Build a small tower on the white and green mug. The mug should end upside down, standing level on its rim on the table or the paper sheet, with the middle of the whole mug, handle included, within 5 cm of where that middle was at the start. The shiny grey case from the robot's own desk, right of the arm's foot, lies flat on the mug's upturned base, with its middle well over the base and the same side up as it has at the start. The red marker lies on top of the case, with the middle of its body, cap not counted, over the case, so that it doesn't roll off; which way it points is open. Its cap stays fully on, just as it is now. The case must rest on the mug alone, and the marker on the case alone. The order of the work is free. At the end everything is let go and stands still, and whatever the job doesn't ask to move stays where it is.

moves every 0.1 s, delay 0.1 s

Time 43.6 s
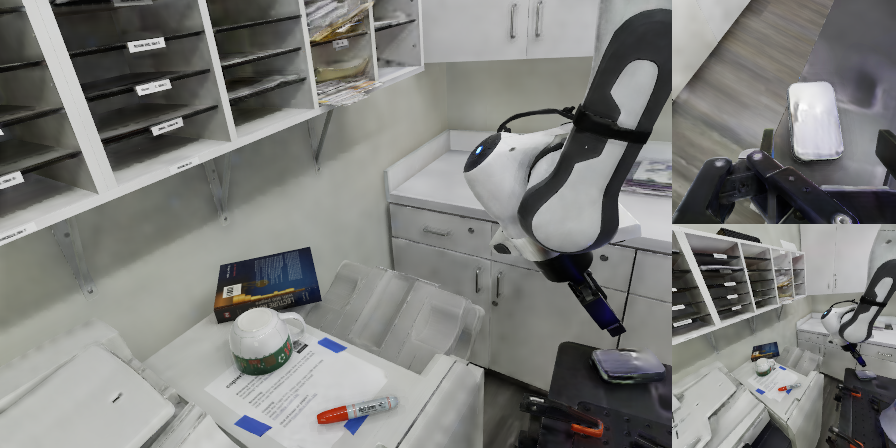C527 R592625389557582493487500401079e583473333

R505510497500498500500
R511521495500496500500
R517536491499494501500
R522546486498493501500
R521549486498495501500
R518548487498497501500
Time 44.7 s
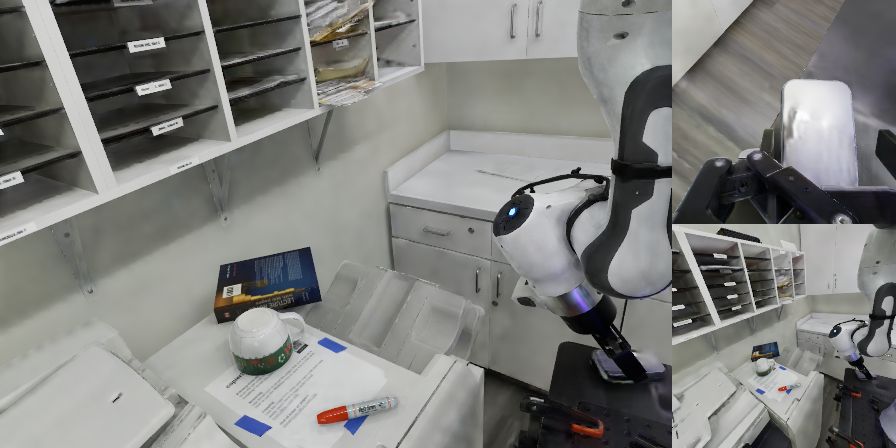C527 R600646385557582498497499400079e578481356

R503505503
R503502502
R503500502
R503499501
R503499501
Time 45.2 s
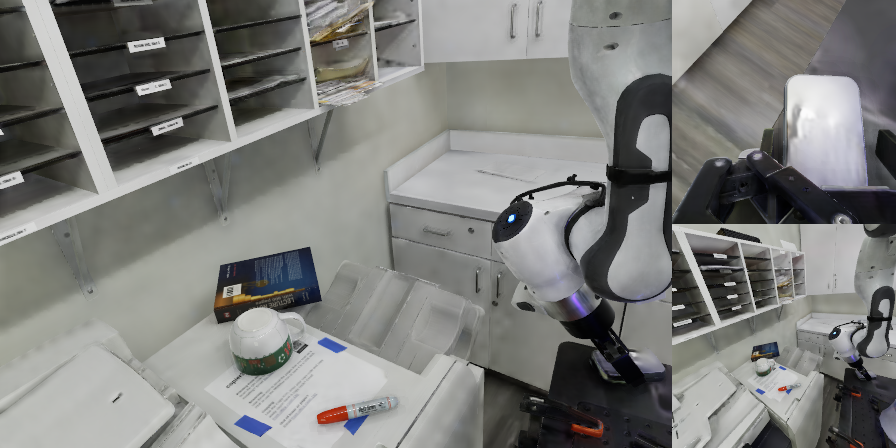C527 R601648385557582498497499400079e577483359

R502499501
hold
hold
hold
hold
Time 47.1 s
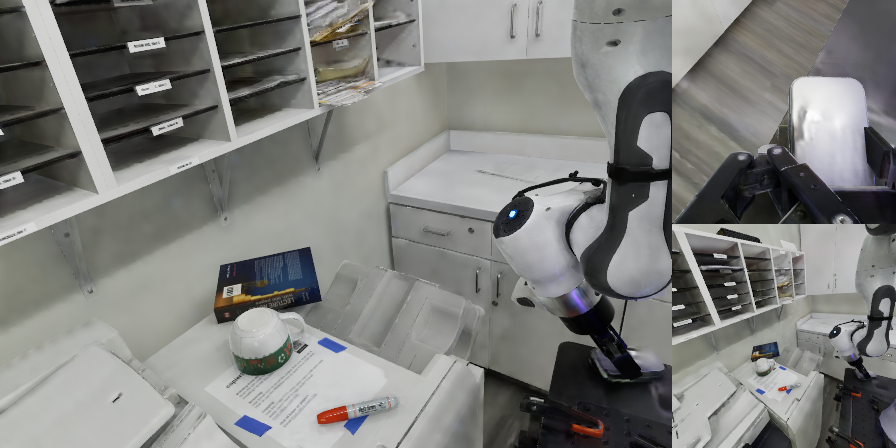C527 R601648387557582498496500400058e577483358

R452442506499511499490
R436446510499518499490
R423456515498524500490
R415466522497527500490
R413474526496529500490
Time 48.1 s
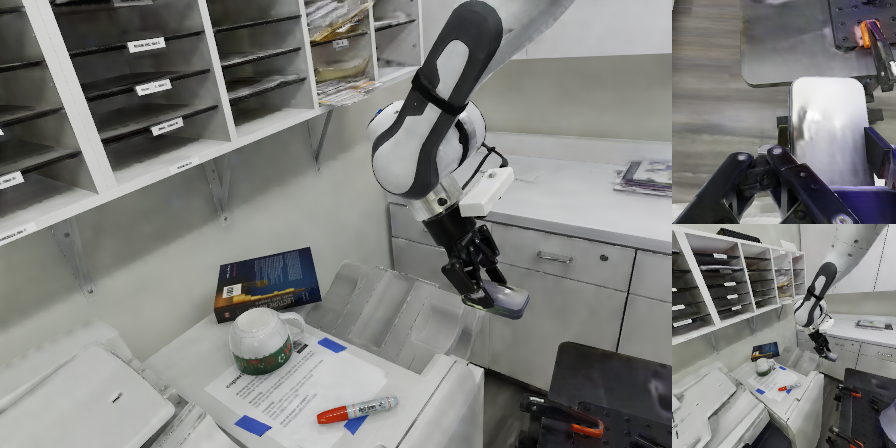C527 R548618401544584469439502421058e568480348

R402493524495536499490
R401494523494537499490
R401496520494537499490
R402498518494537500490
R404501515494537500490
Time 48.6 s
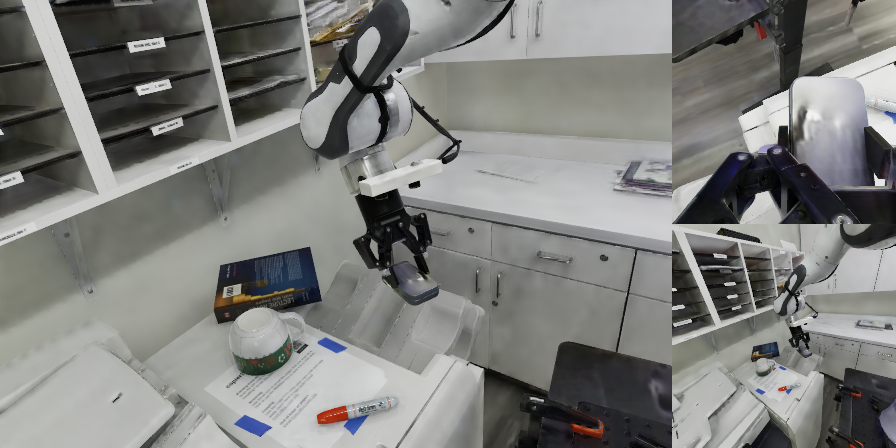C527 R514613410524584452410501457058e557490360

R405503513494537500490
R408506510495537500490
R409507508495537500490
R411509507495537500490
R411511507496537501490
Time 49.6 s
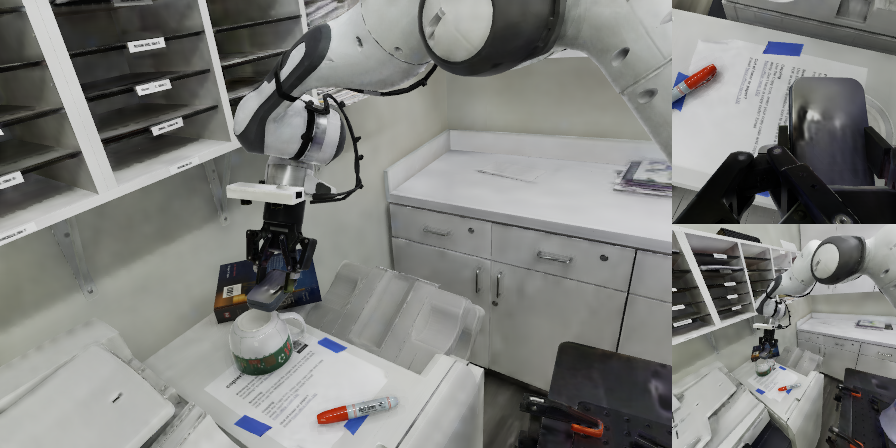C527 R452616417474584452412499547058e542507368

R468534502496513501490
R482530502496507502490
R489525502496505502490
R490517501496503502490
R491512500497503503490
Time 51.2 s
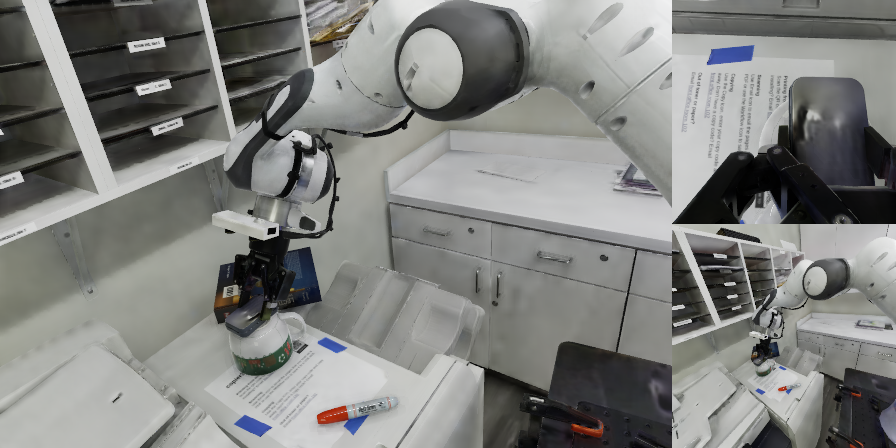C527 R442629417466582455420500560058e536516370

R501498499
R501498498
R502499497
R502499498
R502499499
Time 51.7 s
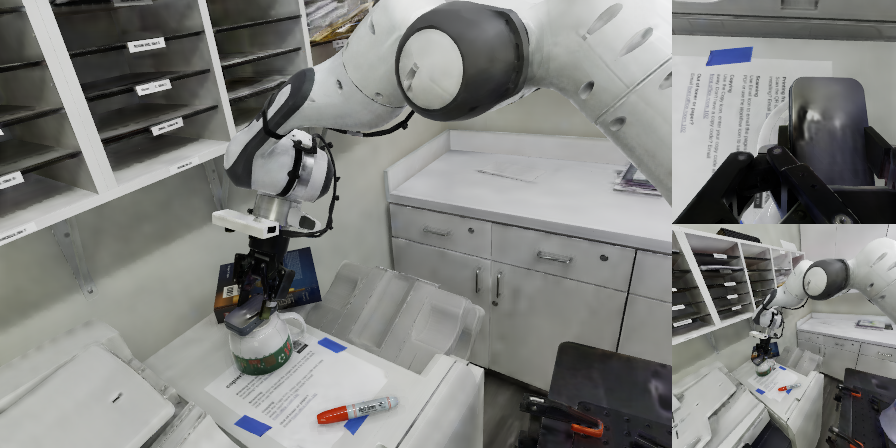C527 R441629417466582454420500560058e536517371

R502500499
hold
hold
R501499500500500500522
R501498500500500500522
R502488501500500500522
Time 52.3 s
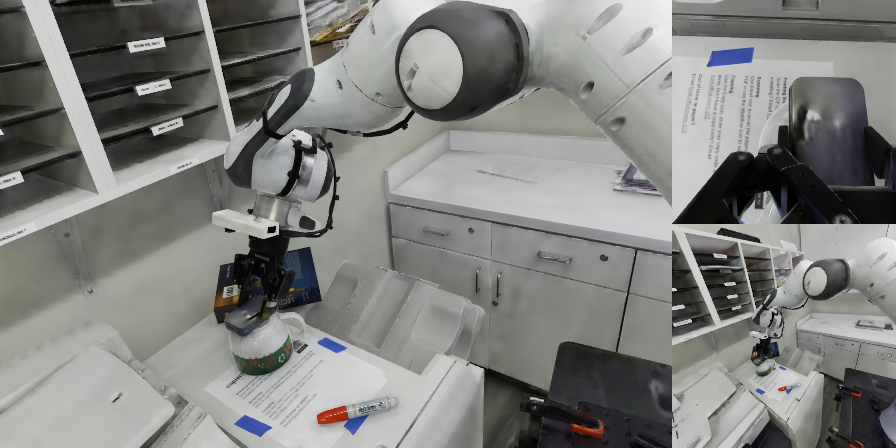C527 R441629417466582454420500560062e536516370

R503479502500500500515
R513465497502504497500
R522456491504508494500
R541464473507516487491
R557476457511522482491
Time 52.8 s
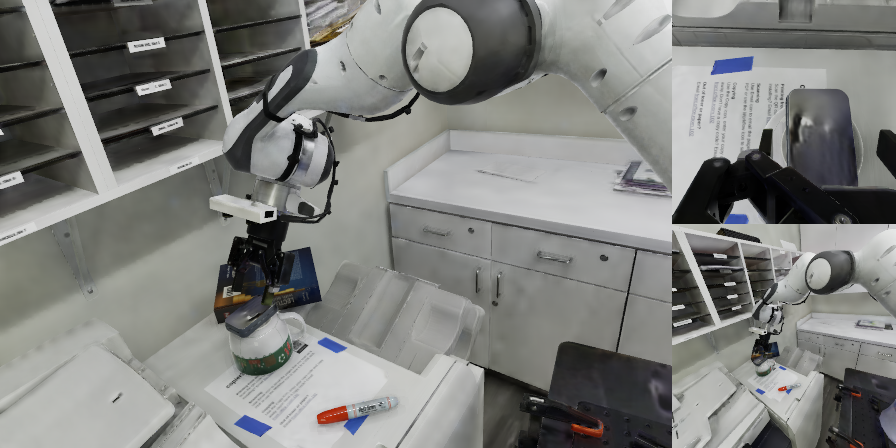C527 R442620418465582456422501562079e539510367

R568488444514525478488
R576495436516527476495
R581500433516528476489
R583503434516528477493
R582513436516527480488
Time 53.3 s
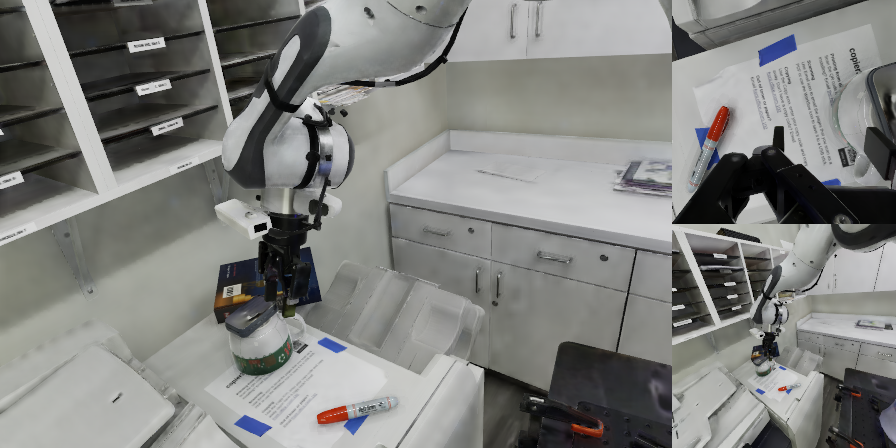C527 R461617401479595477445508583062e546489348

R580522439516526482494
R568526449513522486492
R556525458511518490500
R538517472508513494495
R526511482507509497500
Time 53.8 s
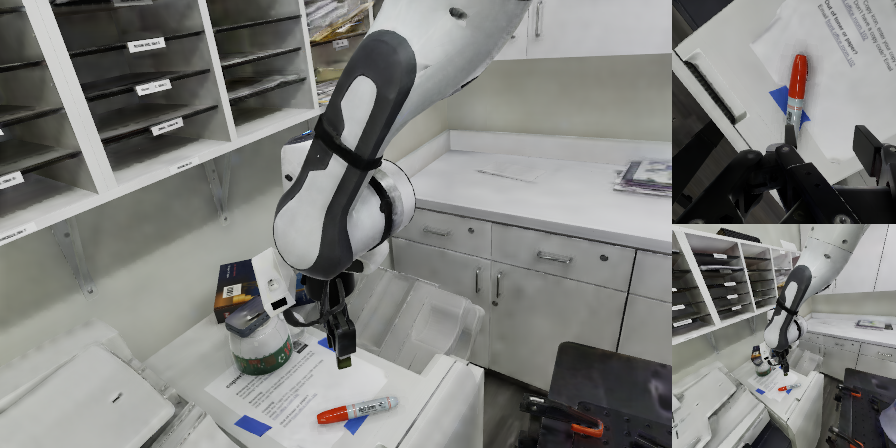C527 R486627381499600495472505596049e554480335

R514503491505505499500
R506498497504503501500
R502495500503502502500
R500494501503501502500
R500494500503500502500
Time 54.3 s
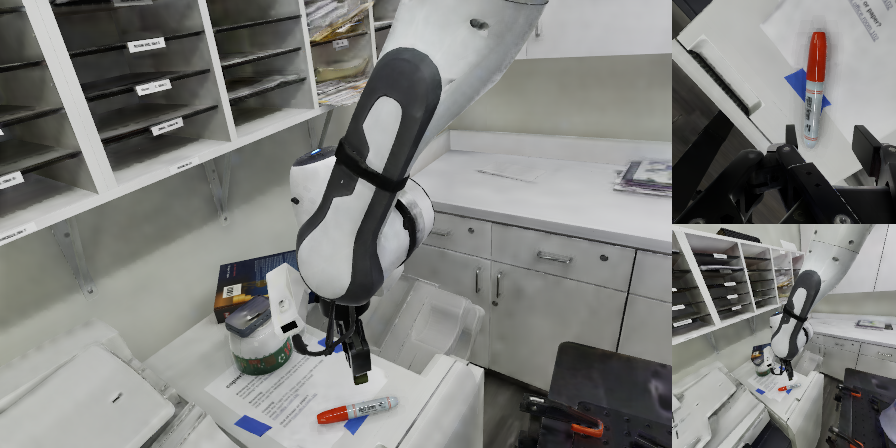C527 R490630378502600497478503597048e554479334

R500495499503500502500
R501496498
R501497498
R501498499
hold
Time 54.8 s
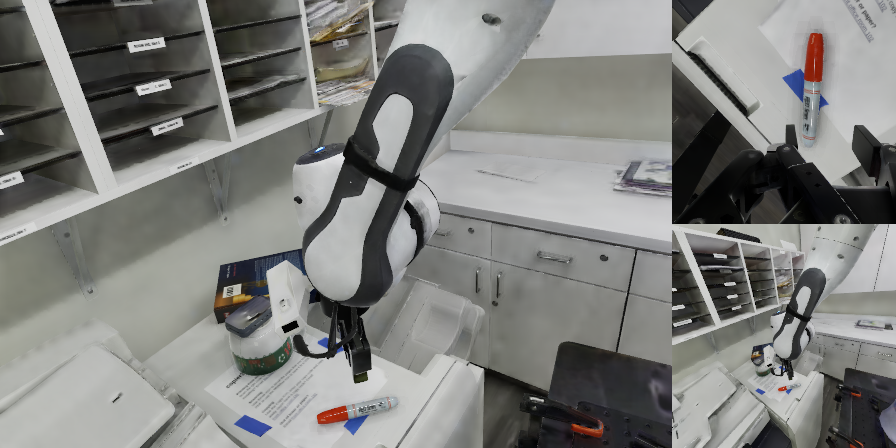C527 R490628378500600500478500598048e556479333

hold
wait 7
R499513501
R498524501
R498540501500501500500
R497551500499502499500
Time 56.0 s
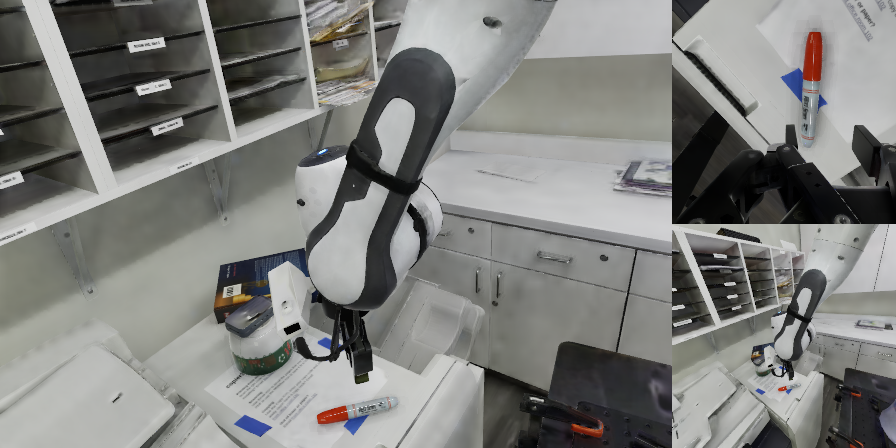C527 R491629378500600501478499598048e556479333

R497554500
R496552502
R494543504
R493535505
R493526505
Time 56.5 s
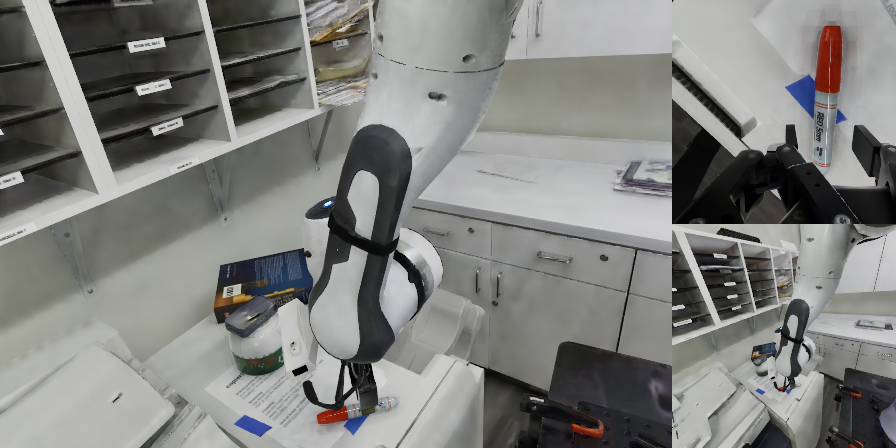C527 R492646377502600501481499598048e542487337

R493519504
R493512503
R494508502
R494505502
R495504501
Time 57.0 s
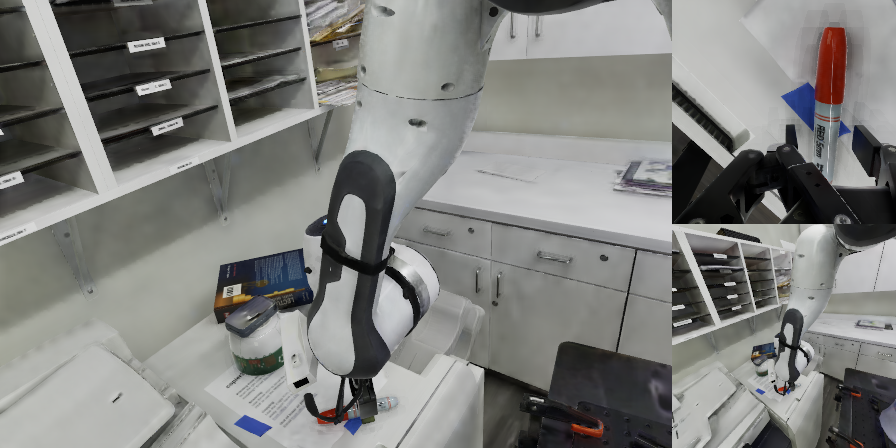C527 R491651378502600501481499598048e538491339

R495504501
R496505501
R497504502
R498504502
R499502501
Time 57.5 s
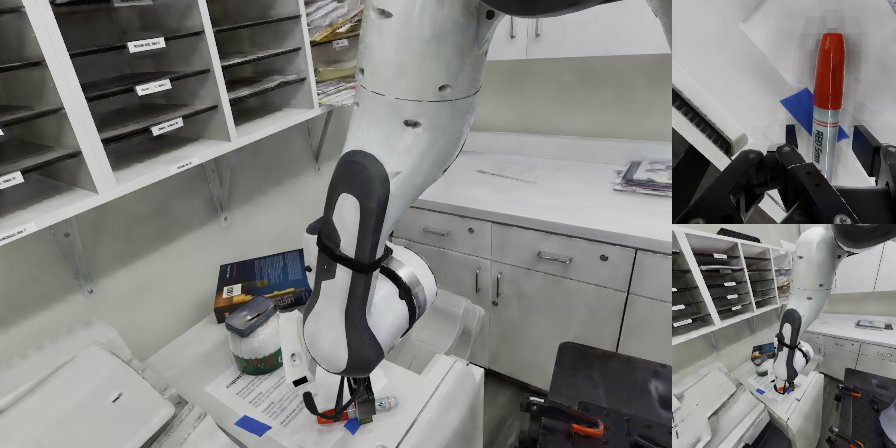C527 R490652378501600500480500598048e538491340

hold
hold
hold
hold
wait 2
R501499499500500500460
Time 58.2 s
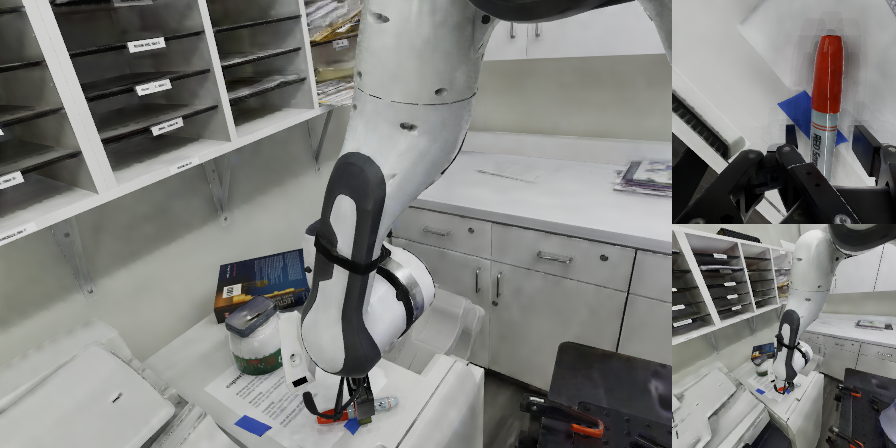C527 R490652378501600500480500598048e537492340

R501500499500500500460
R501499499500500500460
R501499499500500500465
R501499499500500500476
R501499499500500500482
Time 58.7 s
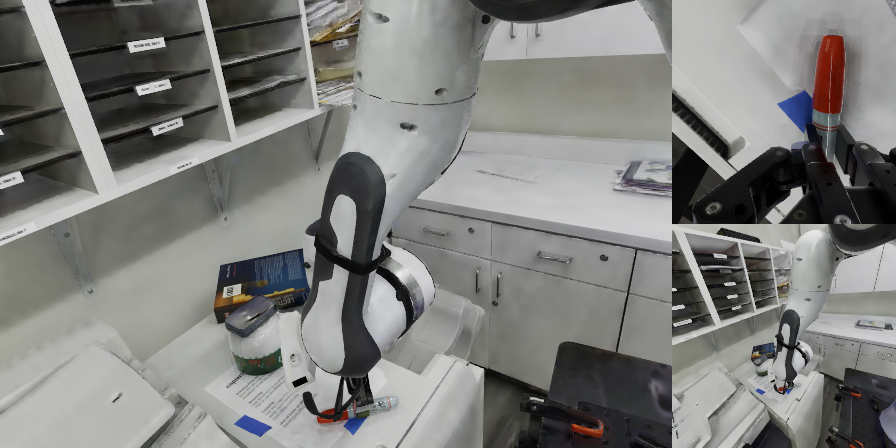C527 R490652378501600500480500598018e537492340

R501499499500500500483
R501499499500500500483
R501487499
R501476499
R495455504500497500490
R490438509500494500490
R479428518500489500490
R471424527500485499490
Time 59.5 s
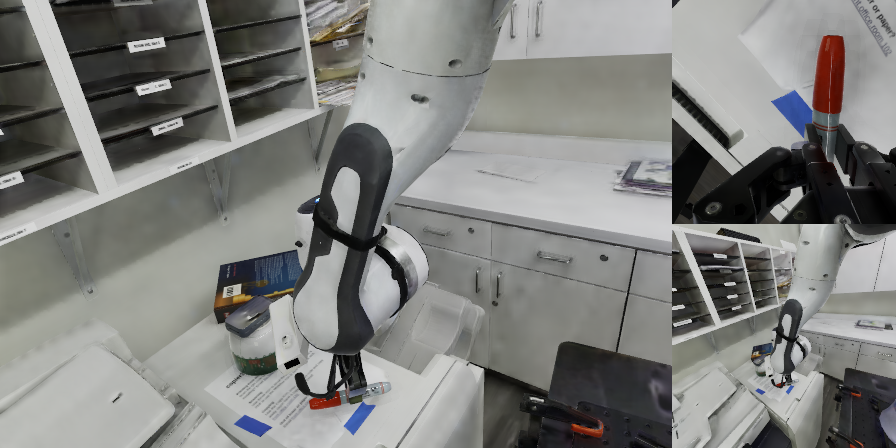C527 R487642380500600500477500597018e542487338

R462430536501481499490
R458440543501479498490
R453457547501477498490
R450471551502476497490
R448487555502475497490
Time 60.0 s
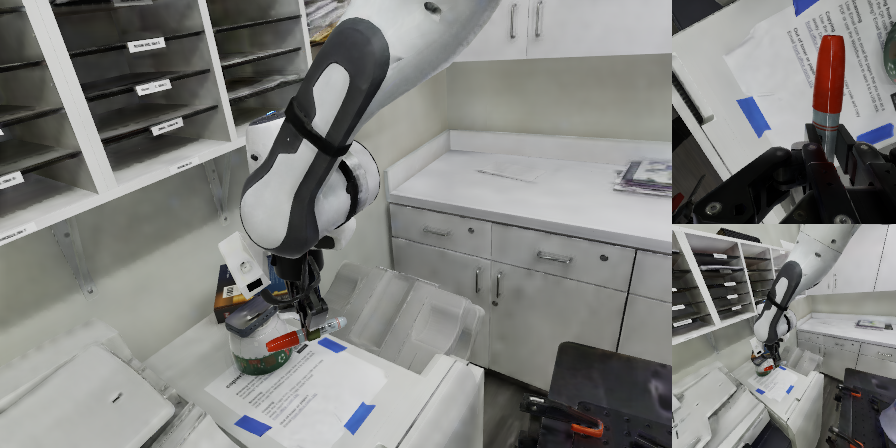C527 R472617391497600499454500589018e550482336

R446499557502475496490
R444508557502475496490
R442512557501476496490
R445518552501478496490
R449523548501480497490
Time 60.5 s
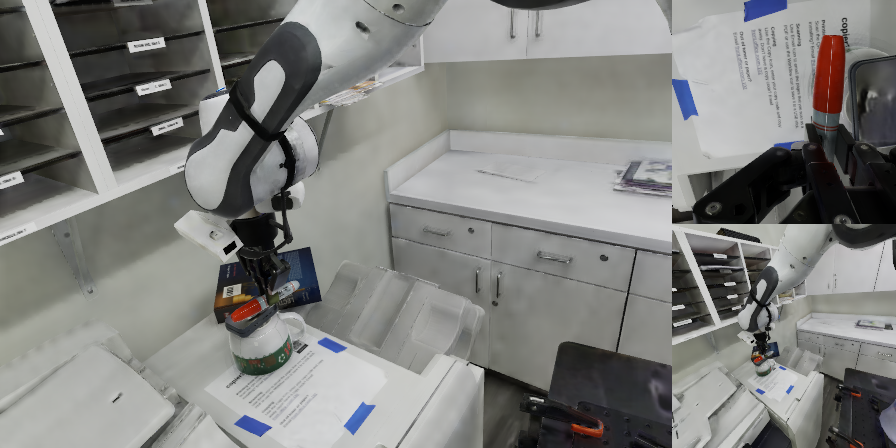C527 R453613408498600499429499571018e539491343

R464528535501487497490
R477531524501492497490
R488529515500496497490
R494524509500498498490
R496516507
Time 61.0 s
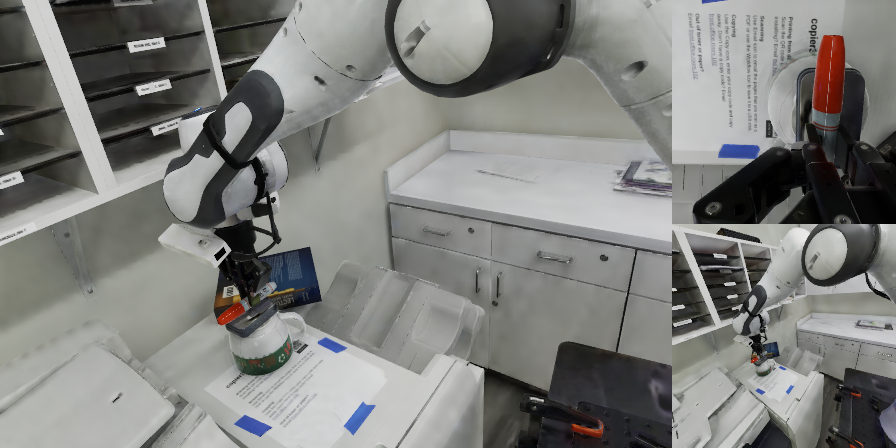C527 R443621416499600500420500560018e530504350

R497511507
R497507506
R497506506
R497506506
R497506506
R497506505
R497506505
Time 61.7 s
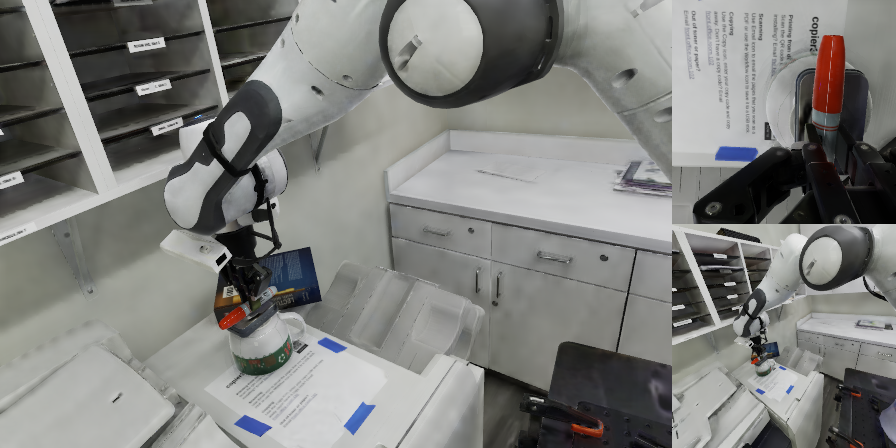C527 R443623417500600499420500560018e529506351

R498506505
R499504504
R499502503
hold
hold
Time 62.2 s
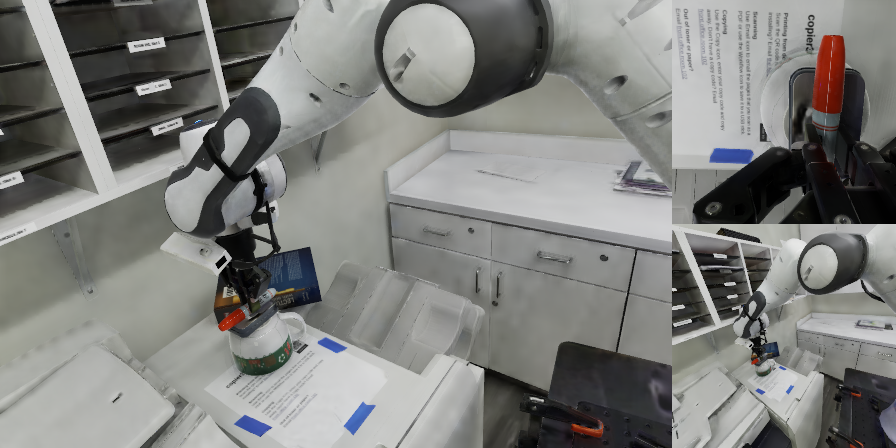C527 R442625418499600499420500560018e528507352

R502499500
R502499499
R502499499
R502499499
R502499499
R502499499
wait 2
R501498499500500500529
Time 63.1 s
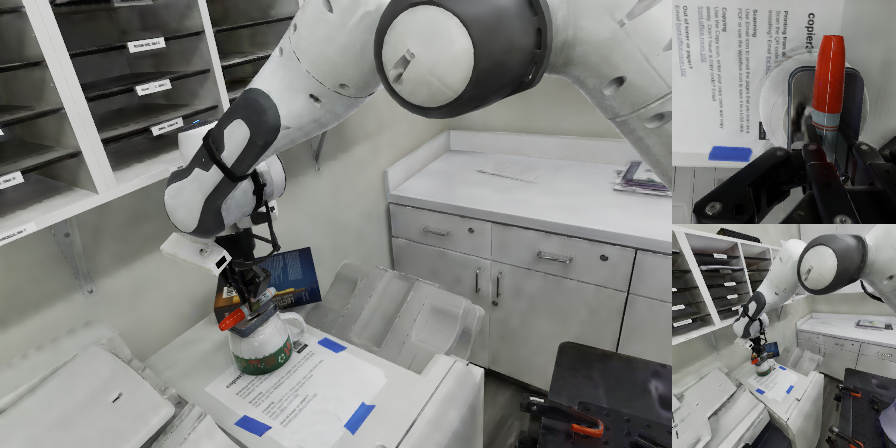C527 R442625418500600500420500559018e528508352

R501498499500500500529
R501491499500500500528
R501484499500500500519
R504472499500500500509
R508462499
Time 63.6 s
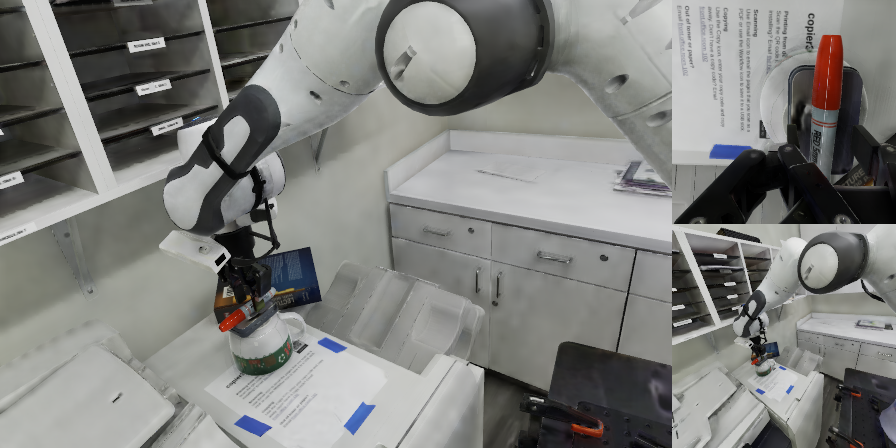C527 R442623418500600500419500559046e529506352

R518456500
R529453500
R533461499
R533469497
R525482495
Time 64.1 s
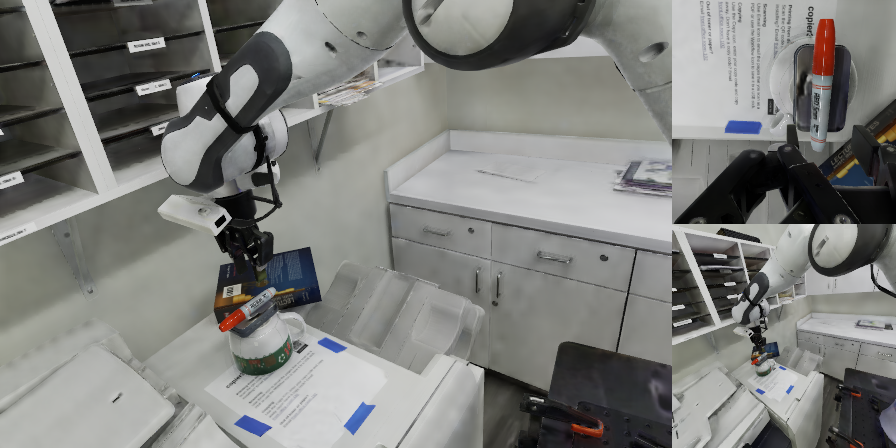C527 R447607420500600500420500560046e534499350

R517493494
R511500494
R508503495
R505503497
hold
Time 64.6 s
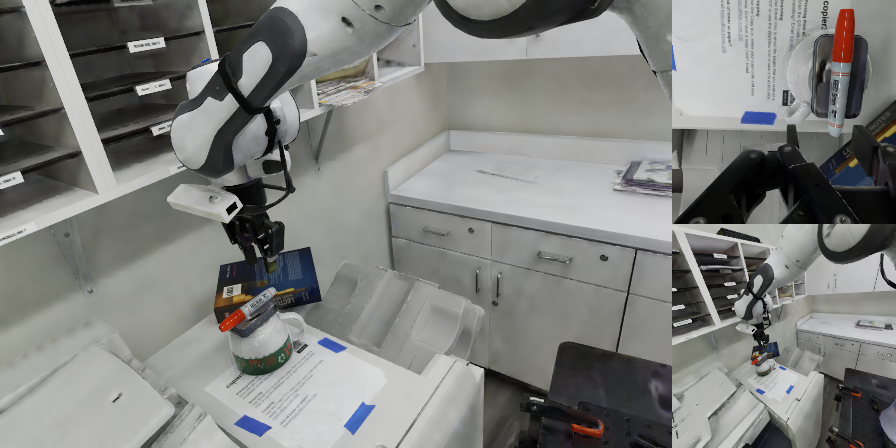C527 R452604419501600499420501560046e538495348

R498498501
R497498501
R497499500
R497500500
hold
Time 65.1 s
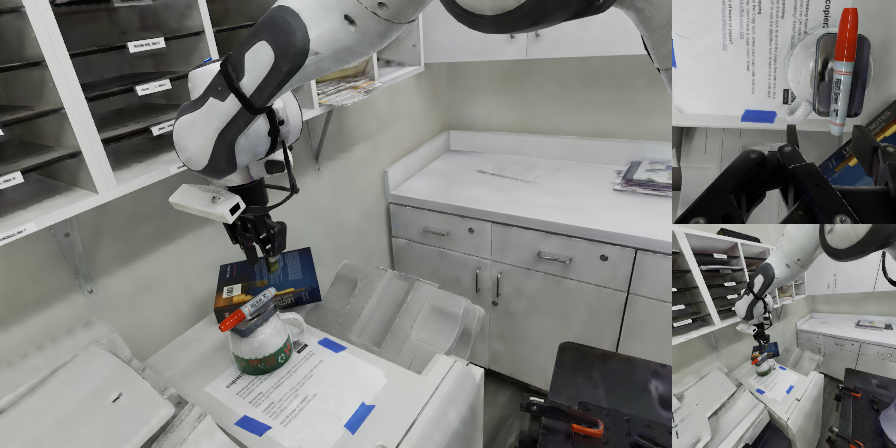C527 R452604419500600500419500559046e539494348

hold
hold
hold
hold
hold
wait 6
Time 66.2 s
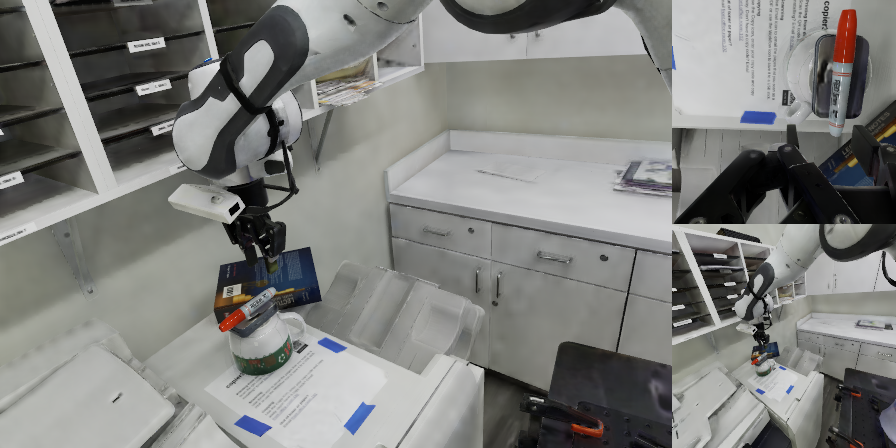C527 R452604418500600500419500559046e539494347

hold
hold
hold
hold
hold
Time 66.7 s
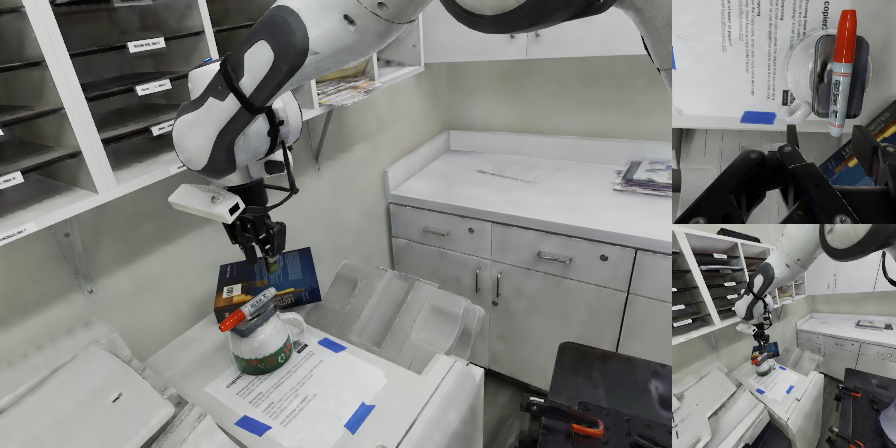C527 R452604418500600500419500559046e539494347

done
